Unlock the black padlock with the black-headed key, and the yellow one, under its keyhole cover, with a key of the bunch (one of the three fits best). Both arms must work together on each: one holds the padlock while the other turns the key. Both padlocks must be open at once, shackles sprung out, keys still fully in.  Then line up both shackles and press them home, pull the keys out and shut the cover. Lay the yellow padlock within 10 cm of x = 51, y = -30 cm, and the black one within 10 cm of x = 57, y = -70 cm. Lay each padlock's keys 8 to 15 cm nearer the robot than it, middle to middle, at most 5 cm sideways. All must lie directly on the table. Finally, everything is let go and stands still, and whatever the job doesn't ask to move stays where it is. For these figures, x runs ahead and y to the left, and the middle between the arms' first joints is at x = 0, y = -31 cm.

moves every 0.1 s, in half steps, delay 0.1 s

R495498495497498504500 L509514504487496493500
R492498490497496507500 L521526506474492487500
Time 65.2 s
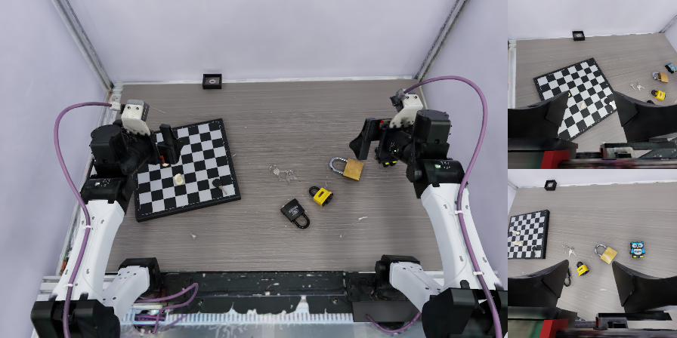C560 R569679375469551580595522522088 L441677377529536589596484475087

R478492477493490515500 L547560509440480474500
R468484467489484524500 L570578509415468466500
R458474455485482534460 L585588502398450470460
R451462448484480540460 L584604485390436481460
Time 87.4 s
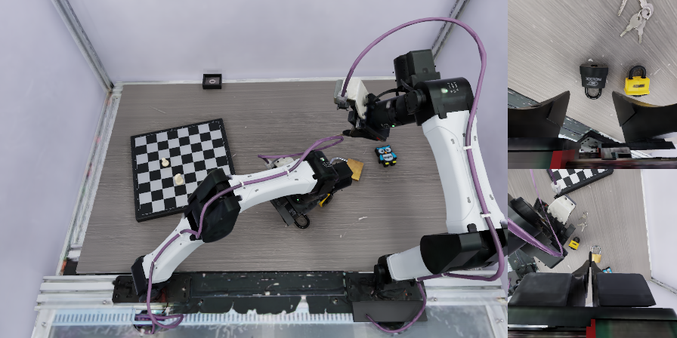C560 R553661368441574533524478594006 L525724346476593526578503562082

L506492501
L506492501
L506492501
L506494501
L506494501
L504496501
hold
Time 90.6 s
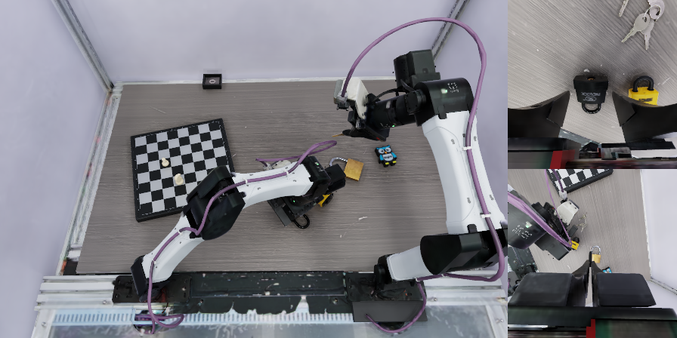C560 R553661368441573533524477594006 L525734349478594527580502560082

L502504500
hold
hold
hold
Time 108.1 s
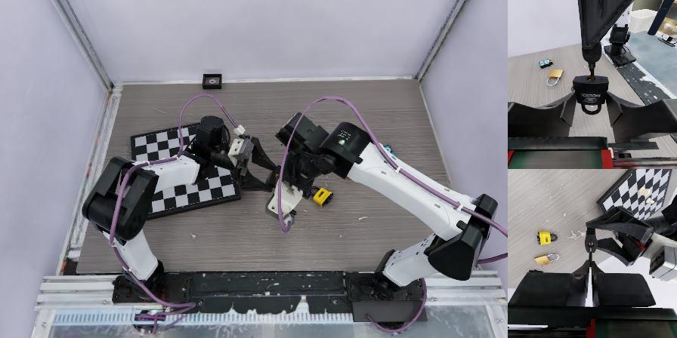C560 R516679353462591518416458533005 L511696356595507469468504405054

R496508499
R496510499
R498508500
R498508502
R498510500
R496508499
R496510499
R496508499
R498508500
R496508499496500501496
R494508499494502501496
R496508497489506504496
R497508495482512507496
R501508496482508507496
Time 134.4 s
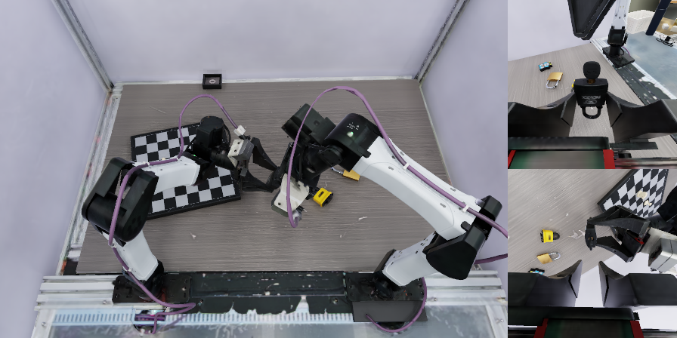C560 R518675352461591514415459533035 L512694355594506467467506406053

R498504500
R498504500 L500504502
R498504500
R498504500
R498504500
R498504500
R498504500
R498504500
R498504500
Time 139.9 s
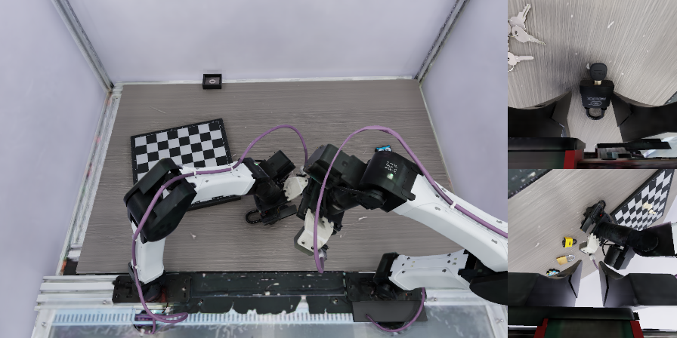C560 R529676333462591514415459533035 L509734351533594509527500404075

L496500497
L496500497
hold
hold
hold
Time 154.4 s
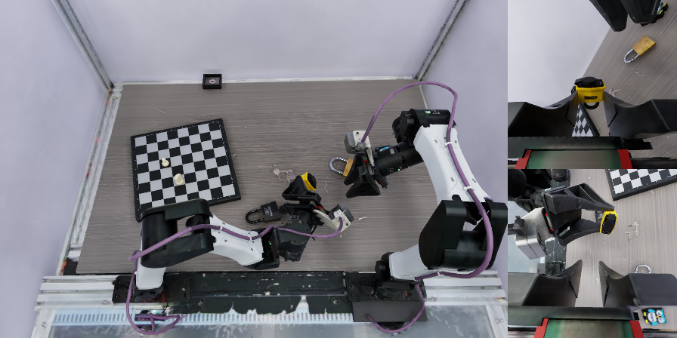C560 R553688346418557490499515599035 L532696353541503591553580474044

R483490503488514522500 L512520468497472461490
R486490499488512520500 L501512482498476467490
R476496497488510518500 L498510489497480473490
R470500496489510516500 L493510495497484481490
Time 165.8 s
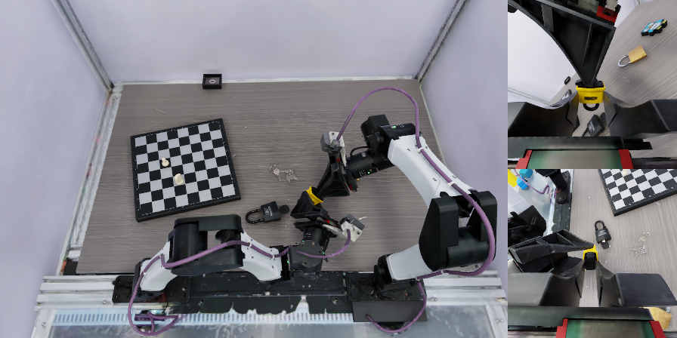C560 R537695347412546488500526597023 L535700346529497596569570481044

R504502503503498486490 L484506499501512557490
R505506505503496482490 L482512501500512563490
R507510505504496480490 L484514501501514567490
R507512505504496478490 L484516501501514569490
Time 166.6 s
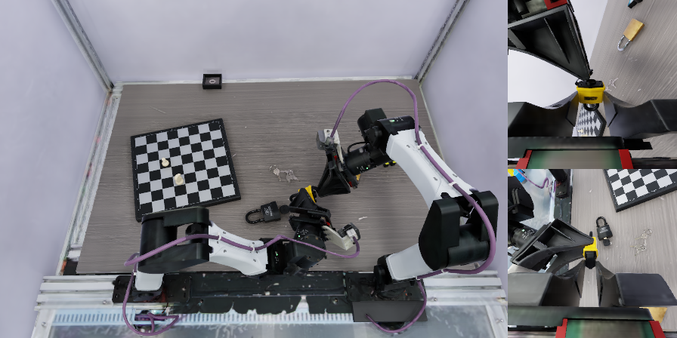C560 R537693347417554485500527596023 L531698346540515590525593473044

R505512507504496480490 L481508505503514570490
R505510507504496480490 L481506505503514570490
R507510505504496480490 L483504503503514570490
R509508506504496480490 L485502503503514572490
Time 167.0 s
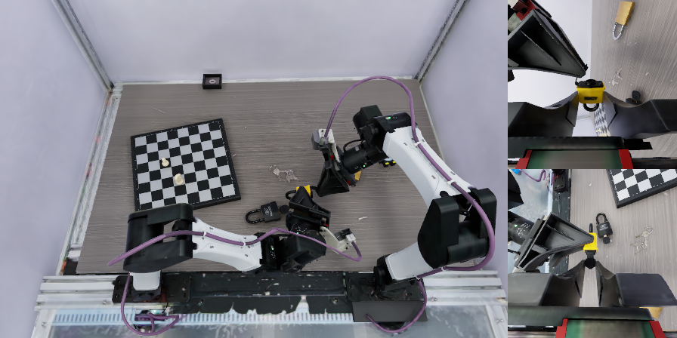C560 R537693347421559483499527596023 L529698346542526587498596472044

R509508506504498480490 L485500503503514572490
R507506505504498480490 L485498505503514572490
R505506505504498480490 L483496505505514572490
R505504507504496480490 L482494507505514572490
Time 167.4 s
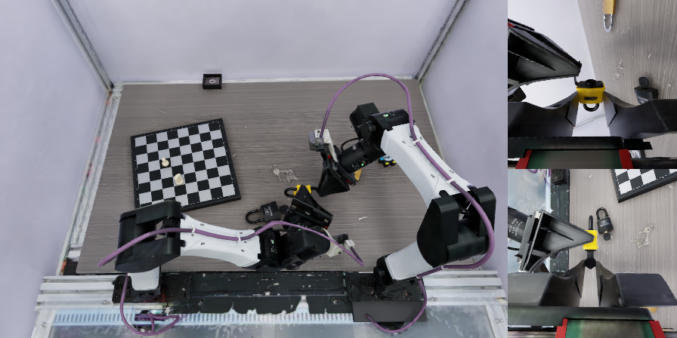C560 R537694347424563482499527596023 L529697346541536584474593473044

R502504509503496482490 L482494507505514572490
R503504507503498482490 L484492507505514572490
R503504507503498482490 L485492505505514572490
R503504505503498482490 L485490505505516572490
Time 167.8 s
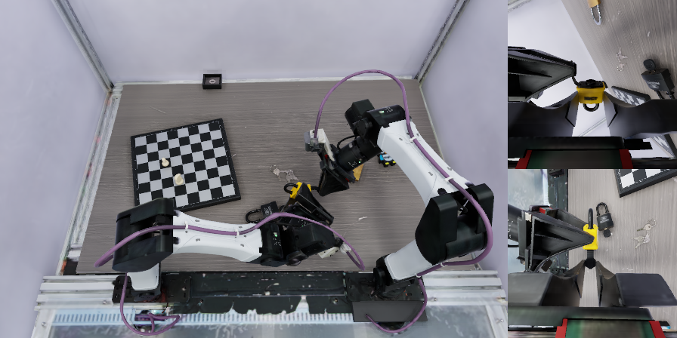C560 R538693347429568480499527596023 L528695347536546581449583476044

R503504507503498482490 L486488508505516572490
R503506507503498482490 L486490508505516572490
R505506507505498483490 L488490508507516573490
R504508509506496481490 L492492509507516573490
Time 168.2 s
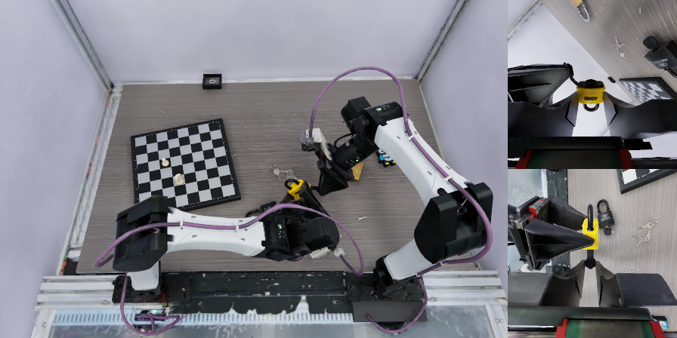C560 R537692347432571479500528596023 L526692347530555578428567480044

R508512510506496481490 L496496509509516573490
R508514510506494479490 L498496510508516575490
R506514509506496481490 L498496510509514571490
R506512509506496481490 L496496509509514569490
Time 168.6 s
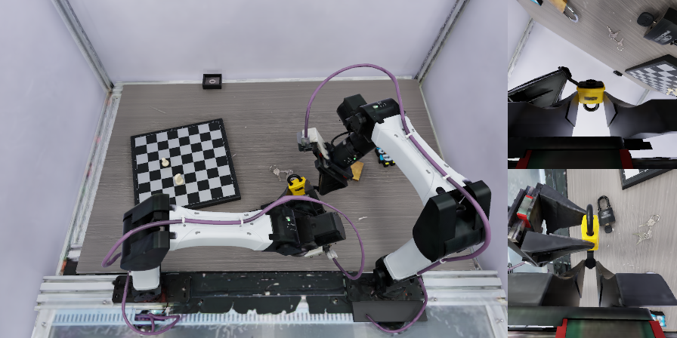C560 R537692347438575478500528596023 L527690347519562576410543488044

R504510511507496483490 L496496509509512559490
R504510511507496485490 L494498509508510552490
R504510511506498489490 L494500509510506543490
R504512511506498489490 L494502509510504534490
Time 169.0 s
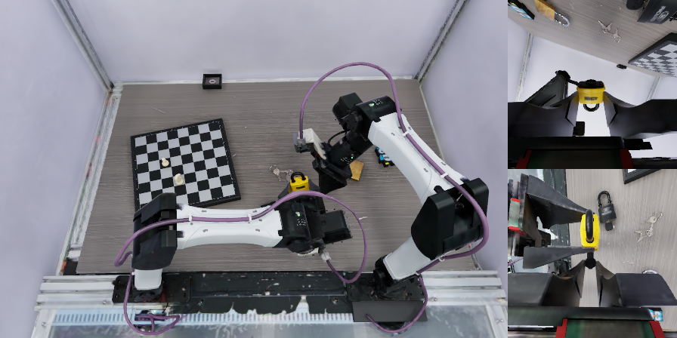C560 R537692347441577477500528596023 L527689348513565575404528492044

R504512511508498491522 L494504509509502528490
R504512511508498491522 L494504509510502524490
R506510511507498493520 L496504509510502524490
R502506509507498495500 L496504509510500522490
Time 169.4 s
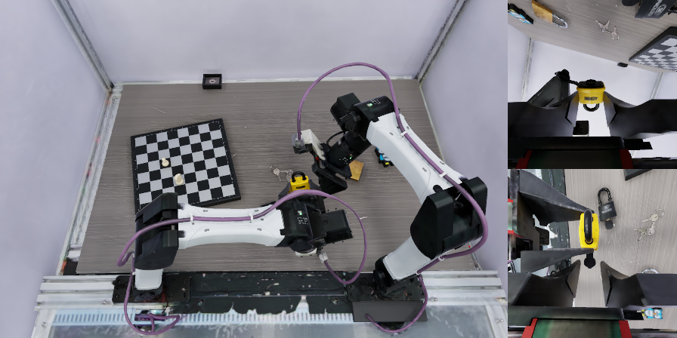C560 R538693347443579477500528596042 L527689348511566575403524494044

R501504506 L494504509509498518490
R499502504 L492500509510498514490
L491496506507498507490
R500498500 L493492503506498503490
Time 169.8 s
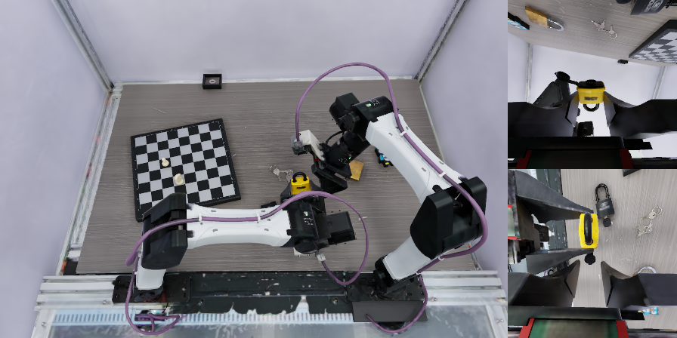C560 R538693348445581479500526597043 L527690348506564576401515495044

R502496500 L498494502
R508486501 L500496500
R513478505
R519470508
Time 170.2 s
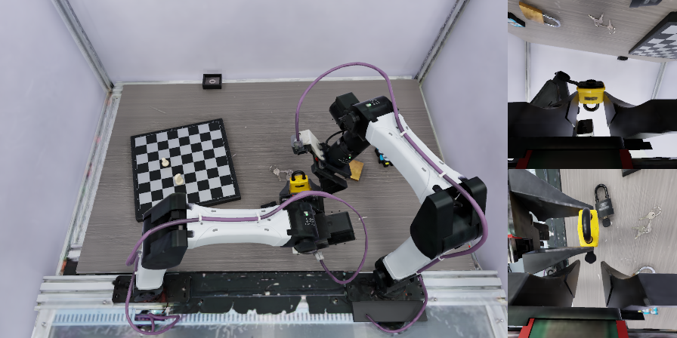C560 R538693348445581479500525597043 L526690349505563578401514495044

R521470506
R524474503
R521480498
R519482495
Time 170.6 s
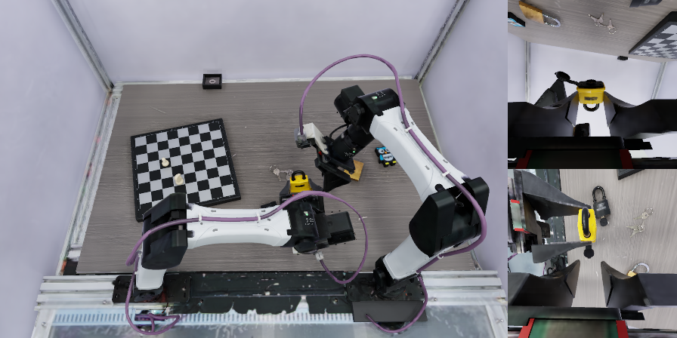C560 R540689350444581480500524597043 L526689349505563578401514495044

R519482495
R519480497
R516484499
R515488497
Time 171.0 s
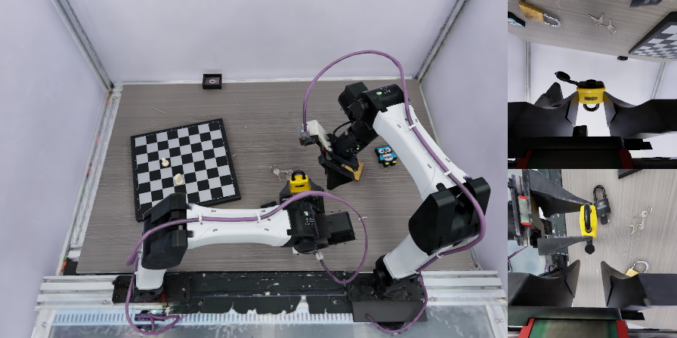C560 R542686351444581480500524597043 L526689349505563578401514495044

R513492496
R511494496
R509494498
R509496498
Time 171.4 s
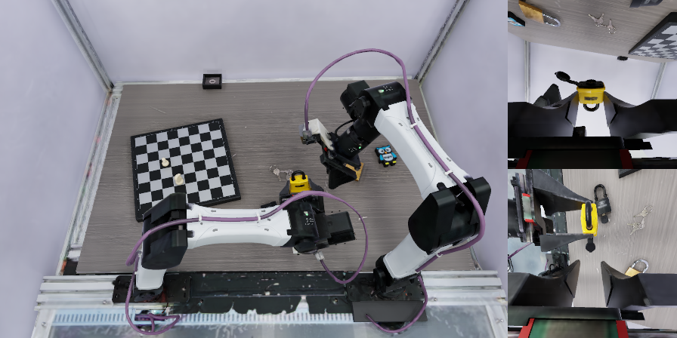C560 R542686350445581479499524597043 L526689349505563578401515495044

R508496500
R506496499
R502496498
hold
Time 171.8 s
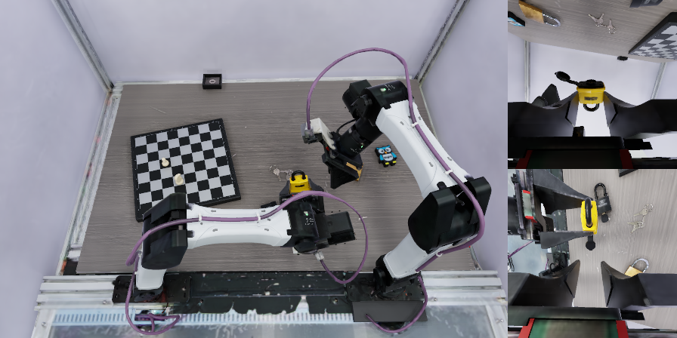C560 R543685350445581479499525597043 L526689349505563578401515495044

hold
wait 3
R497504514 L490494498498500498490
R495508526 L479488494497498495490
R489520557 L451476489494494489490
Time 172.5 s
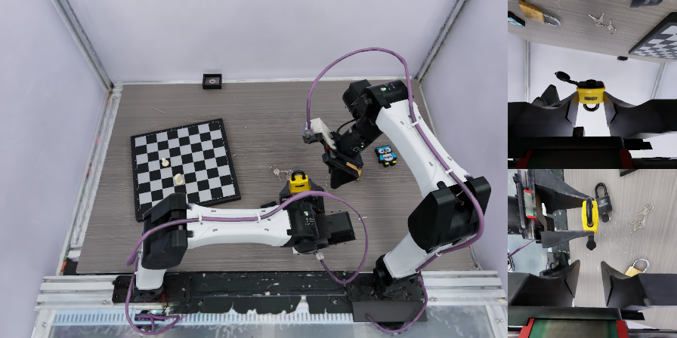C560 R543686351445581479499525597043 L526689349505563578401515494044

R484530583 L422464481489490484490
R477538599502500498500 L398456479484484477490
R472540607 L392452479479480470490
R464536595 L402472481475474463490
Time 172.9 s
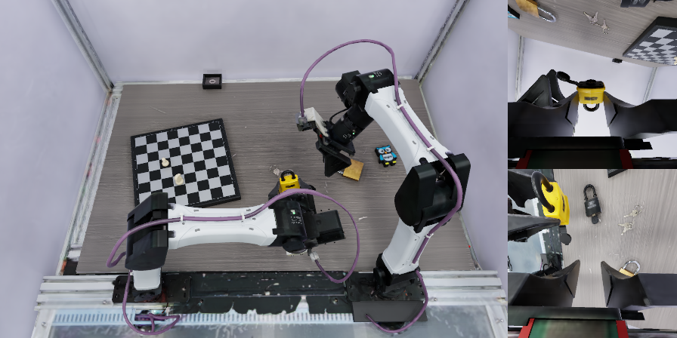C560 R541690363445580477500528596043 L518685347507565575403523489044

R459530586506500499500 L413498486469468461490
R451522566 L434528494461462458490
R441516552 L452544497456456453490
R425508529 L482562499449450446490
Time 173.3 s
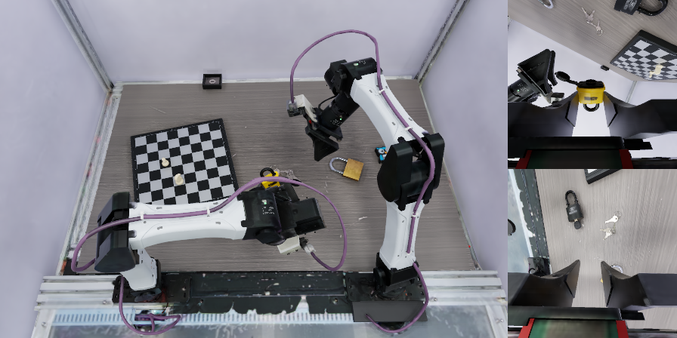C560 R535695378445581479500525597043 L508683346511574567415542468044

R417502511 L506570499446446439490
R408492491 L542584502440438430490
R403486477 L574598506437434427490
R395476462 L616614512427428421490
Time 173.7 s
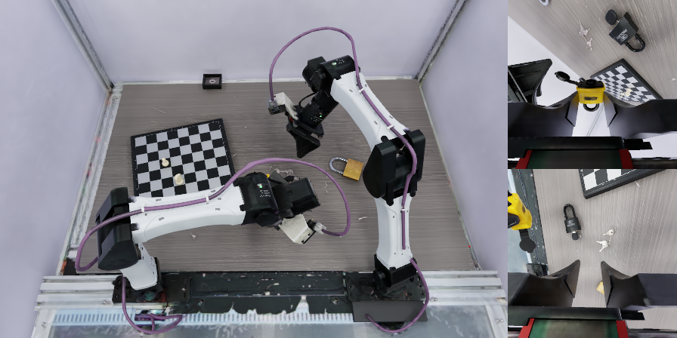C560 R522694377445581477498526597043 L509693349515584552443550435044

R387472450500506498500 L644614513424422416490
R384466437500508500500 L670606516417416413490
R381460429502508500500 L684598517413412410490
R398460436502510502500 L669586510419422422490
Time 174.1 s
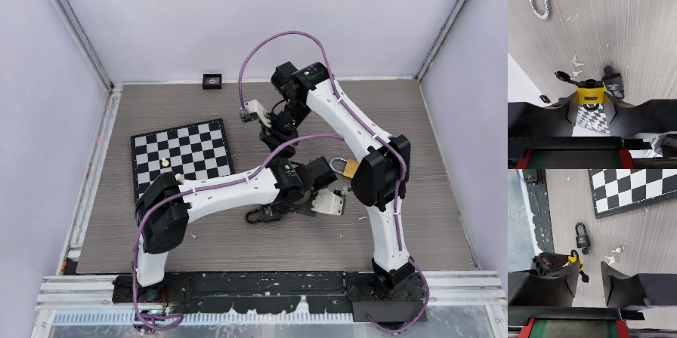C560 R505692366447581474496529596043 L528713355528591531493534406044

R414454447506512503500 L646578503427434433490
R446460471507512503500 L600560490446458451490
R469466490507512503500 L570546485464476463490
R485472501509510506500 L543528486479490474490
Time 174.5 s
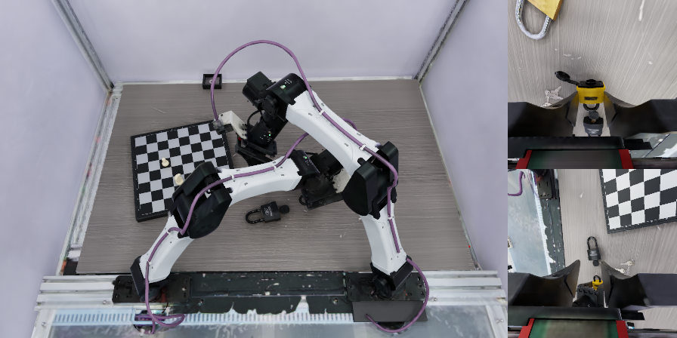C560 R495689359448581473497530595043 L542727357539590519524509403044

R491474504509508506500 L530524490488496479490
R491476504509504506500 L518530489490500488490
R493476503509504506500 L508538489491502492490
R494476501509504504500 L506534489491504494490
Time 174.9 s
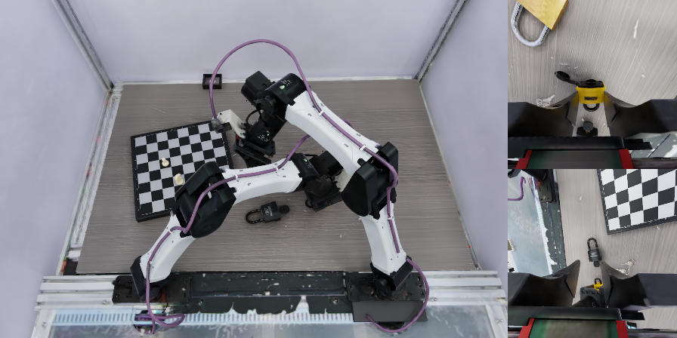C560 R494689359447581474500530595043 L546730357545588518530504405044

R494478501509502504500 L504528489491504492490
R494482499507502503500 L506518489491504492521
R494492497 L506514489491504492521
R496502499 L506510489493504493520
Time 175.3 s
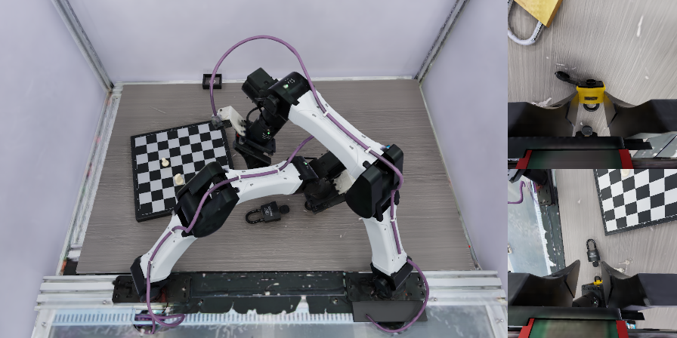C560 R494685360445581479500526597043 L546732356545588517529504405052

R500508500 L502510488491504494500
R502510500 L500512488491504496500
R502510498 L498512487491504496500
R502510498 L496512487492504499500
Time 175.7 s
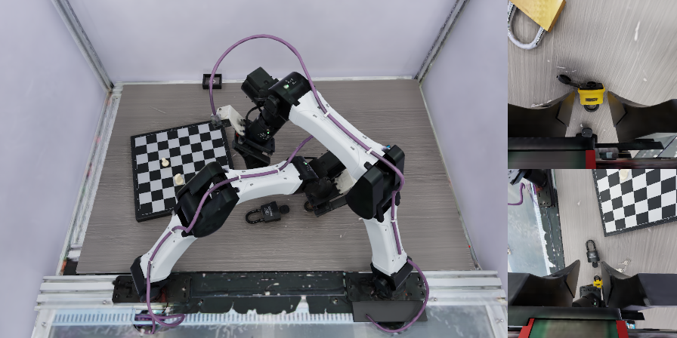C560 R493685360444580480501525597043 L547732356547587516529502404063

R502510498 L496512491494502499500
R502508498 L499504494
R500504500
hold
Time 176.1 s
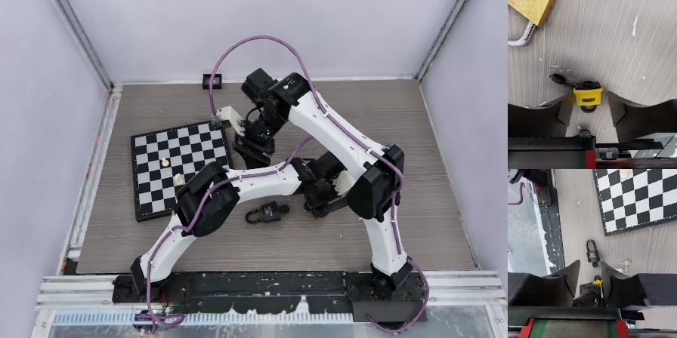C560 R494685360445581479501525597043 L546734355548587513528499404063

hold
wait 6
L496492501500500500508
L492488500500500500508
L484474497500500500506
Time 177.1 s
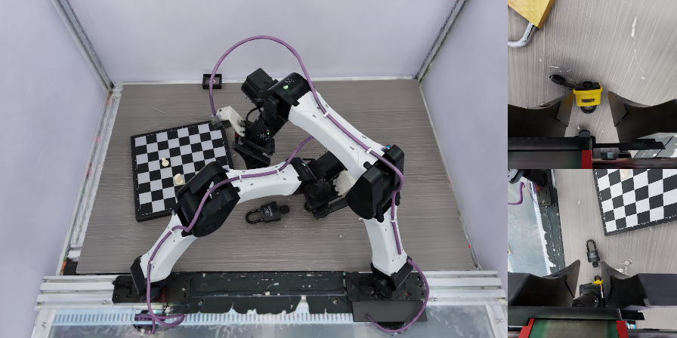C560 R494685359445581479501526597043 L547734355548587513528499404068

L478460496
R500500502 L469436490
R502498502 L463410489
R506490513497506504500 L446392473504504499500
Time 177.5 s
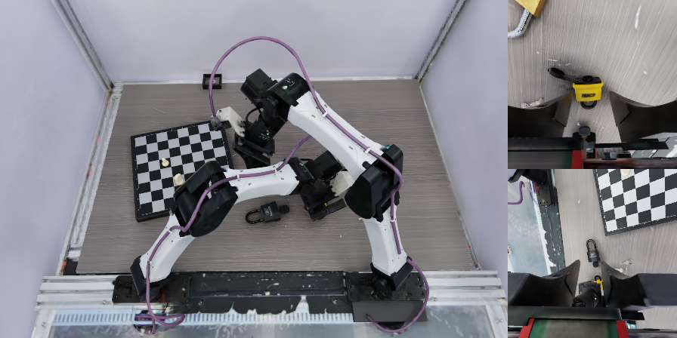C560 R494686359445581479501526596043 L543733354546588513529499404071

R512482525497512506500 L430388460504506501500
R521472541493520507472 L408398440503512507461
R529464550490528508472 L394408425502514511461
R534460557486534512480 L389420420503518515473
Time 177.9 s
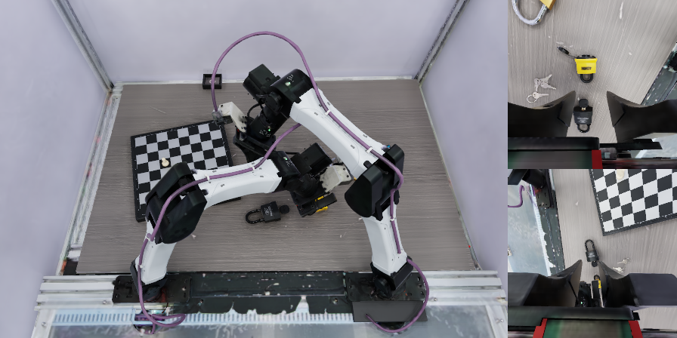C560 R495683363443580482504525597026 L534717349548587513528499404047

R537460552483536513500 L389428420503518515500
R536458546481536515500 L396436423503520517500
R535456543481534515500 L397444430503520517500
R535454543481534515500 L405454443501520516500
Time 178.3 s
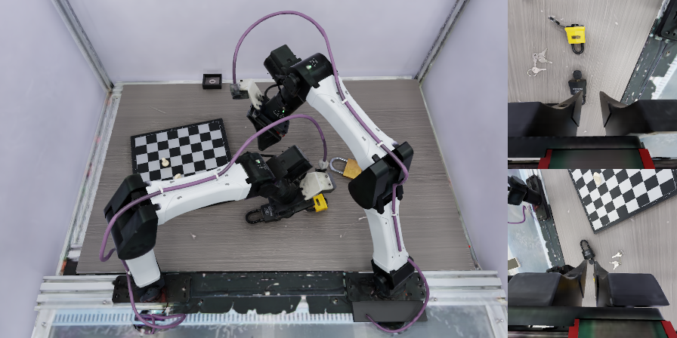C560 R502677374436576491522530593016 L517704338545589511521501402032

R535454541481534517500 L407462454501520518500
R540456536479536516500 L417472468501520518500
R542456534479536516500 L424480480499520516500
R542452534480536519500 L434490494499520516500
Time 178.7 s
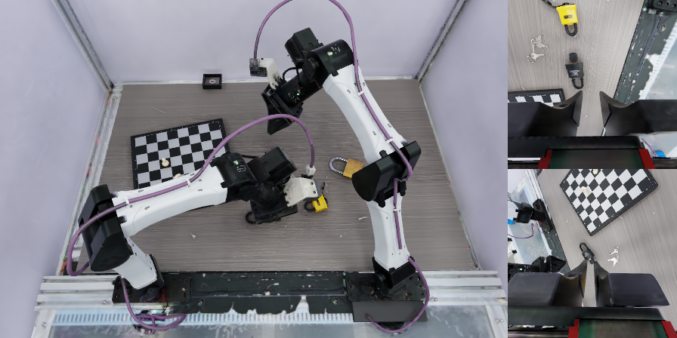C560 R507671380431573497535536587016 L508698334542590509515503401032

R543450533482534521500 L444496508497520514500
R545452529480534521500 L458504529497520514500
R548450525482534521500 L470506539496522509500
R548442523485534524500 L489514557496522509500
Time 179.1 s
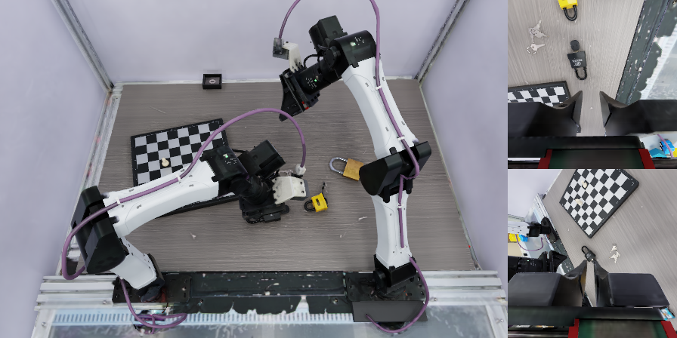C560 R515666387427568505547544576016 L500698337537592507510504401032

R549442520485534524500 L507522573495524507500
R552434514489534524500 L524532590495524507500
R553426508491532525500 L530540599495524505500
R556422505493532527500 L540544611495524503500
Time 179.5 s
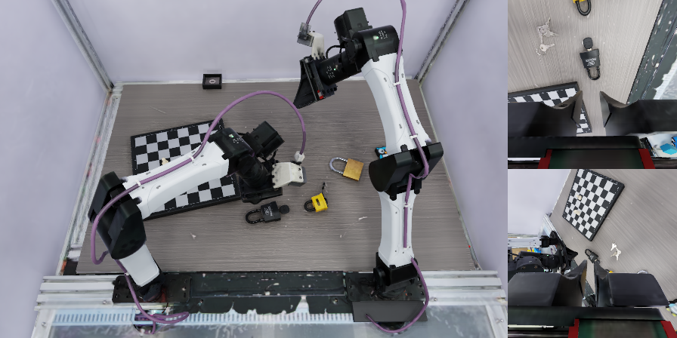C560 R524662392425564513557554563016 L501703350534594503505502400032

R557424503495532528500 L547548619496524501500
R557428501495532528500 L553552628496524501500
R559428499495532528500 L557556631496524501500
R549430497499526526500 L552566612493522503500
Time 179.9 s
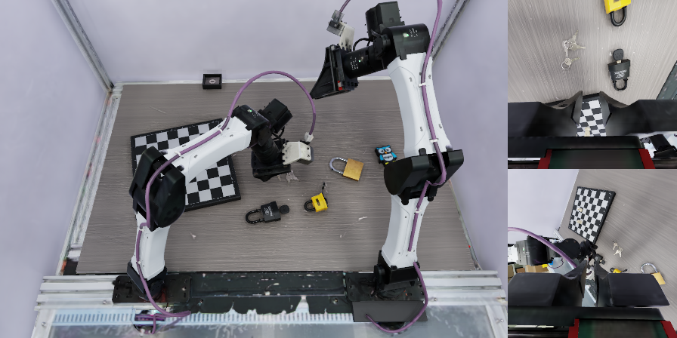C560 R534654393423559524562562549016 L508712372533594501499502400032

R544438496499522524500 L546574588491520502500
R526454493501514518500 L531572542489516504500
R514464492501508515500 L522562510489514504500
R503472493502504511500 L510538488491510504500
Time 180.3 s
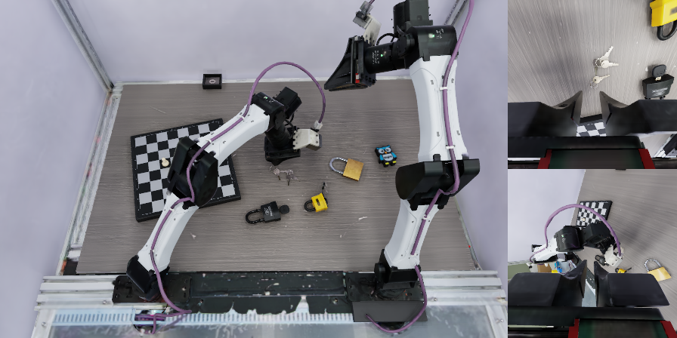C560 R541648394422553532562567540016 L516724388533595499493502400032

R500478492504500509500 L509514487494510501500
R501478494505500507500 L510502490496508499500
R501480494507500507500 L508500491496508497500
R501480492507500507500 L510500490496508499500
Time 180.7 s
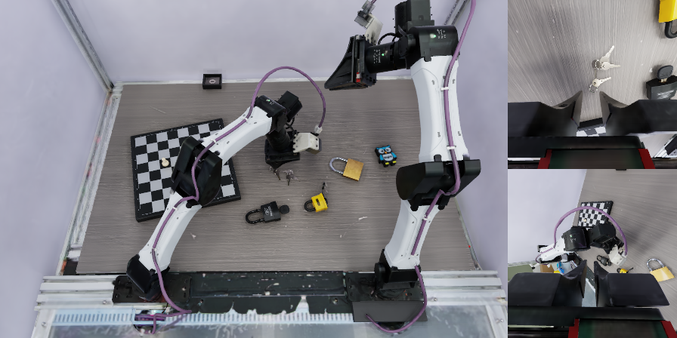C560 R541648394421552532562569538016 L516727388531595497492500400032

R501480492507500505500 L508502489496508499500
R501482496506500503500 L510500488496506499500
R500490500 L506502489496506499500
L502504490496504501500
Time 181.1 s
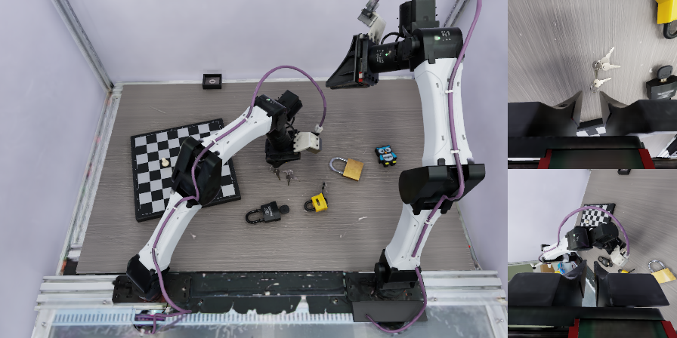C560 R541645392420550534560569540016 L516727388532595497491500400032

L500506492
R501500504 L501504494
L501502494
R501502504
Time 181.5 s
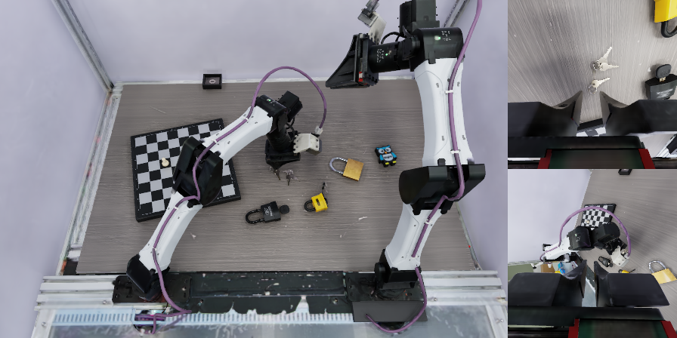C560 R541644392420549534560569541016 L516728387531595495489498401032

R501506504
R502510502
R502510502
R502510502
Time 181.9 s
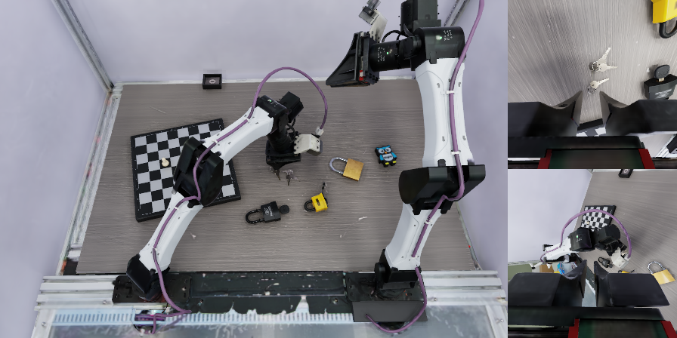C560 R541644393420549535560569541016 L516728387531595494489498401032

R500508500
R500506500
hold
hold
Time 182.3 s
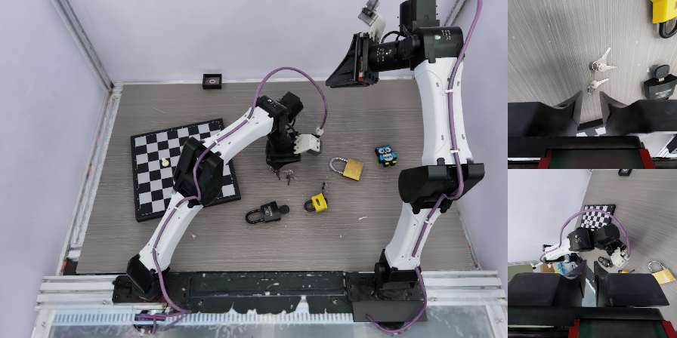C560 R541645393420549534560570540016 L517728387531595494489498401032

hold
L506502499
L513506498
L528514493
L538520491
L536522495
L527530497
L516530501
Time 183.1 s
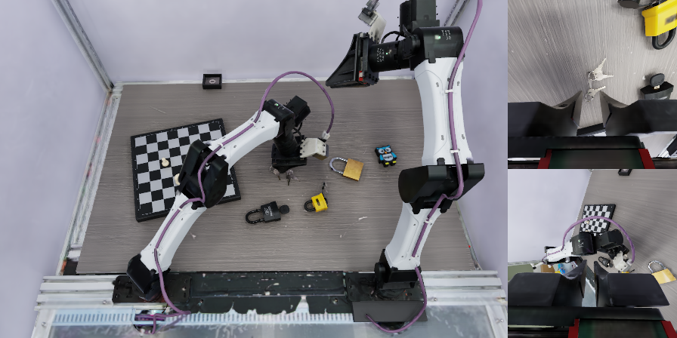C560 R541645393420549534560570540016 L522730384531595493487497401032

L511524508502494498500
L500528508
L493534503
L487534502
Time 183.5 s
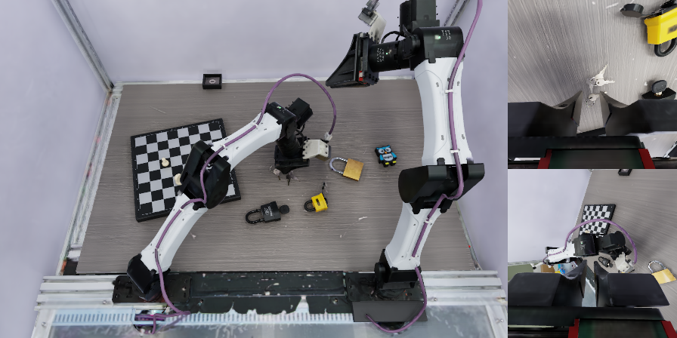C560 R541645393420549534560570540016 L523732385533594495488499401032

L491522504
L494514509
L494514509
L494510509
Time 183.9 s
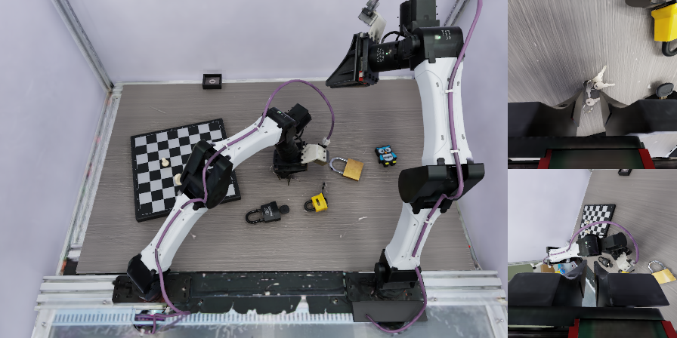C560 R541645393420549534560570540016 L522736384531595493488497401032

L494510509
L495510507
L495510507
L495510507
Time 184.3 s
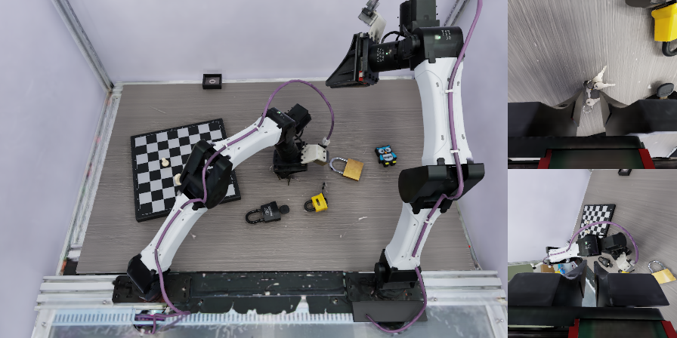C560 R541645393420549534560570540016 L522736384532595494488498401032

L497510506
L497510506
L497510506
L495510505
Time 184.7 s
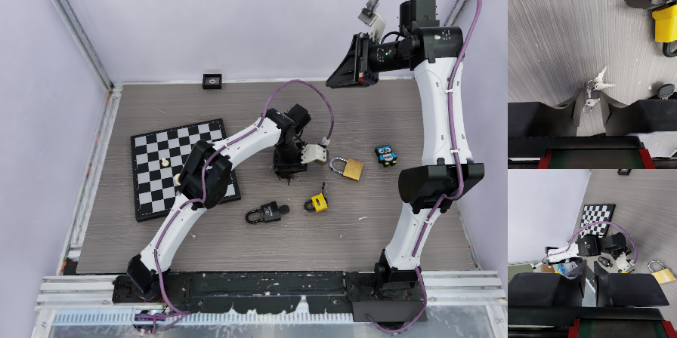C560 R541645393420550534560570540016 L522736384533594495488498401032

L495510503
L493510503
L493510503
L493510503
L494510501
L494510501
L494510501500500502468
L493510503500500502468
